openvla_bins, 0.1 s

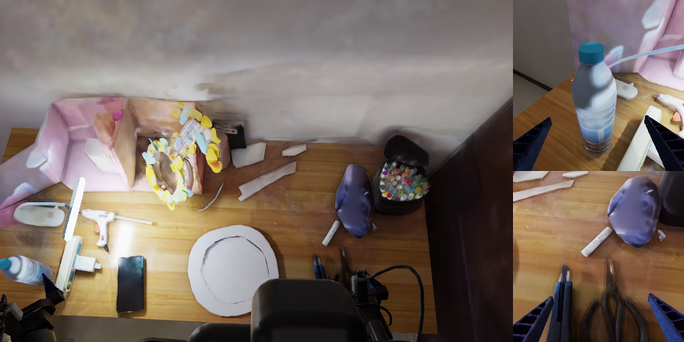R 259 298 1196, -11 -52 85, 99 -11 6, 103. L -603 301 1096, -49 -67 56, 86 -46 21, 103. Camera 1311, 2 -38 -93

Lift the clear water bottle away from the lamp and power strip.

128 128 128 128 128 128 255 124 124 133 133 126 129 255
